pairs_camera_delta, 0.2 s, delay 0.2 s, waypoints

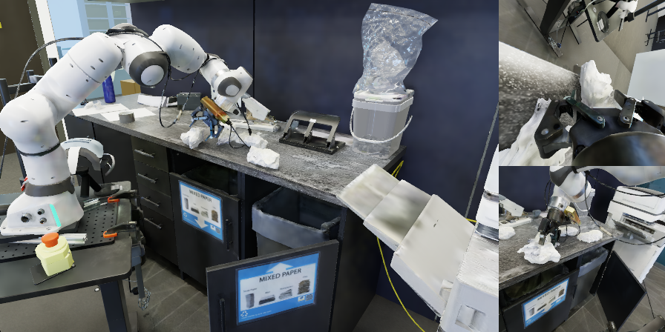R -226 -141 1459, -63 69 34, -74 -67 0, 88. Camera 493, 0 -92 -39

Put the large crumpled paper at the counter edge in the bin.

position x=-9 y=+4 z=+3 rotation rx=+0.9 ry=-0.3 rz=-0.8 grip=+1
